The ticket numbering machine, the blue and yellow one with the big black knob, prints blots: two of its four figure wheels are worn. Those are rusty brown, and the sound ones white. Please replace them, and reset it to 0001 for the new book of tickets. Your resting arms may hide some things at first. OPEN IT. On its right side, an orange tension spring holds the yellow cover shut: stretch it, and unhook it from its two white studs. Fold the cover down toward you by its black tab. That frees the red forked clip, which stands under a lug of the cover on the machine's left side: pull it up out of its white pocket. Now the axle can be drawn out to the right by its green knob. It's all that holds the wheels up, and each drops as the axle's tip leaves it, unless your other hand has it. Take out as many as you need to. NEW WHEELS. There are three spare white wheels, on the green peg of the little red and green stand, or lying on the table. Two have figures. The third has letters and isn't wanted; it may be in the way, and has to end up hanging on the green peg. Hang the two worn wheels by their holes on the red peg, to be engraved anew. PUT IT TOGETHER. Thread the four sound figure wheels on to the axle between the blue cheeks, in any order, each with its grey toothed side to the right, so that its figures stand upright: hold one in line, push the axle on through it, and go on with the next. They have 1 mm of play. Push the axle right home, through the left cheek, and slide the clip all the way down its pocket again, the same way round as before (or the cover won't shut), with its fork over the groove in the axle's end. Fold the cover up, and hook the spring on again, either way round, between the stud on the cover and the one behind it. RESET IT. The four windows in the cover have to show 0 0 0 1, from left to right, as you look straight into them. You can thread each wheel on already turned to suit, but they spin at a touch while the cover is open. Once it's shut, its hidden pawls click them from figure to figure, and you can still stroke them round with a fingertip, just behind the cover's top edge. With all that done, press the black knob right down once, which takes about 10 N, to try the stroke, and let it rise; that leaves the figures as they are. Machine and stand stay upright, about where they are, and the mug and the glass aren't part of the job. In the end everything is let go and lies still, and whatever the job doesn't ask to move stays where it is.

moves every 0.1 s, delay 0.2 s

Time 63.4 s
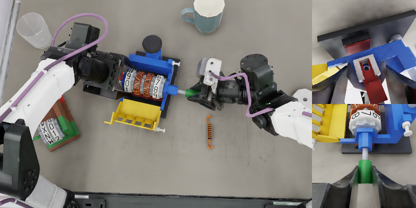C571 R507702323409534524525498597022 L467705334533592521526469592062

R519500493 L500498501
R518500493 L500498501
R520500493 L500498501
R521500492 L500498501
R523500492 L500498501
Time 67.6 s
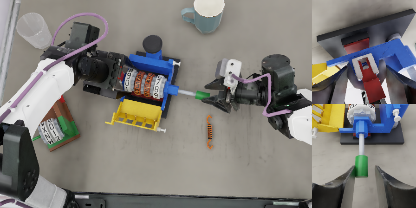C571 R517699323409531526527497596035 L468704334533592522526469591062

R497507495
R496504498
R492502502
R490501507
R491501509
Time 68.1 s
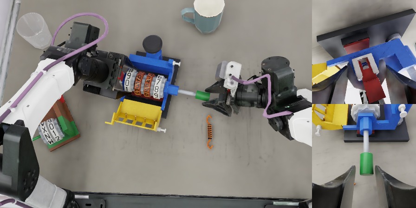C571 R517701320409533524525500597035 L468704334533592522526469591062

R494498511
R496494512503503501500
R496493512503503501500
R497493511503502501500
R497494511503502501495
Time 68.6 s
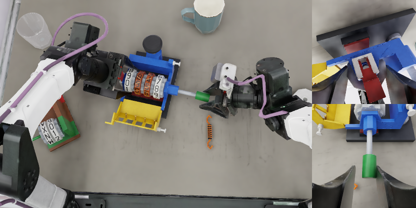C571 R515703320409534522524501597035 L468704334534592522526469591062

R498494511502502501495 L500500500
R501495508502502501493
R505497504501502500493
R506499501500501500493
R508500499500501500493
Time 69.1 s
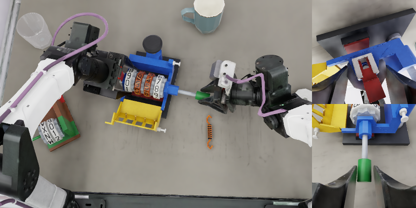C571 R514702322409533524525498597027 L468704334534592522526469591062

R511500498500501500493
R511500497500501500493
R511500497500501500495
R510500497500501500495
R510500497500501500506
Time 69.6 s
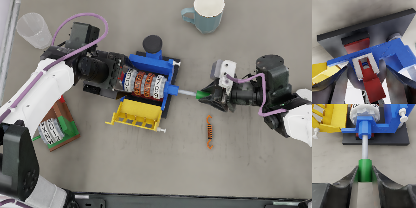C571 R515702322409533524525499597022 L468704334534592522526469591062

R510500497
R508500498
R506500499
R502501500
R502501500
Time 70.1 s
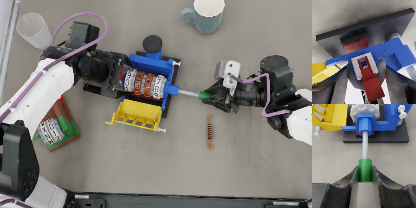C571 R516701321408532524525499597022 L468704334534592522526468591062

R502501500
R502501500
R502501500
R502501499
R502501499
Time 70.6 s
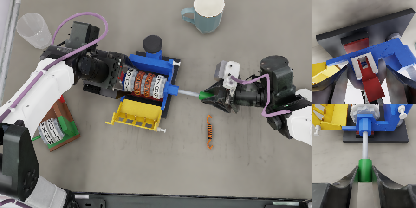C571 R517701321409532524525498597022 L468704334533592522526469591062

R502501500
R502501500
R502501499
R502501500499500499514 L500489500
R502501499499500499514 L500478500
R500501499499500500511 L499464498
R495503496 L498456495
R494504496 L498460490
R495503497 L497458487
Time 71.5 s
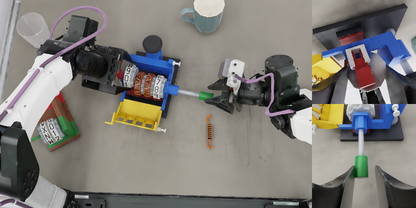C571 R519701322409532527527497596035 L468696335533592523526468591062

R495503497 L497459485
R496503497 L497457485
R498503499 L492460498
R499503500 L487465510498500502490
R500502500 L489480509497500502490
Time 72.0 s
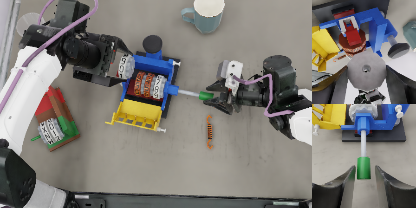C571 R518701322409533525526498597035 L467679334534591524526466591062

L487503518495500503490
L486521521492501504490
L484523532494501504490
L481520540497501503490
L481517539498501503490
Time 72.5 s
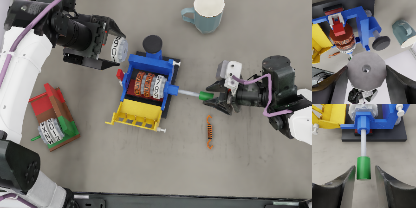C571 R518701322409533525526498597035 L464674344531592524525468591062

L483515538499502503490
L484518538499502504490
L484523536498502504490
L484525533497501504490
L487536521496501503490
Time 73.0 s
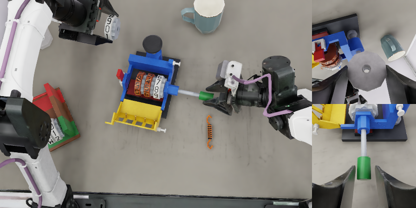C571 R518702322409533525526498597035 L458678362528592526526467591062

L491544510496501502490
L495543501497502501490
L498547502
L498546506
L498540507503501500490
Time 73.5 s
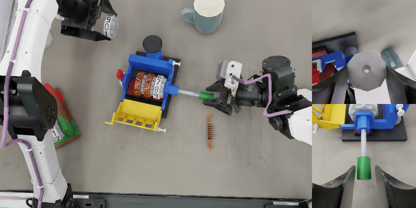C571 R518702322409533525526498597035 L455691366526594520527473593062

L498535507504501500490
L497529508505501500490
L497528506504501500490
L497525505503500500490
L497519504
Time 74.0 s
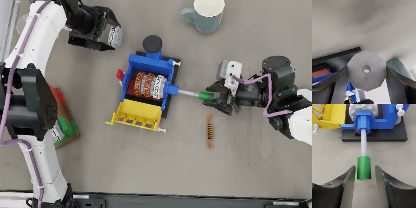C571 R518702322409533525526498597035 L455704367526594521527472592062

L498518502
L498518500
L497520499
L497520498
L497521498
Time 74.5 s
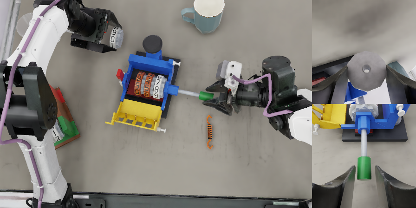C571 R518702322409533525526498597035 L455707368527594523527469591062

L497523497
L497521497
L497518497
L497516497
L497517496
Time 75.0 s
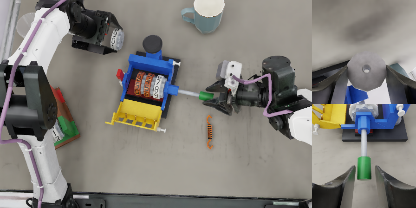C571 R518702322409533525526498597035 L455709369527593525527468591062

L497517496
L497517495
L497515496
L498510497
L500504500
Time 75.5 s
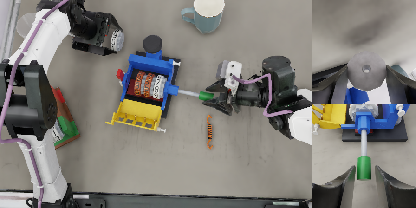C571 R518702322409533525526498597035 L455712368526594523527470592062

hold
hold
hold
hold
hold
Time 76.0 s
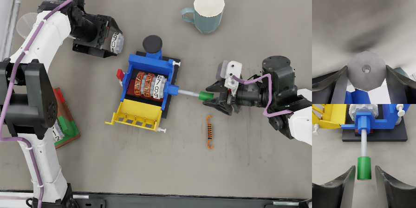C571 R518702322409533525526498597035 L454714368526594523527470592062

L501502500
L501506500502500500490
L501509500
L500512499503500500490
L500505502503500500490
L500504501
L499503501
L499503501
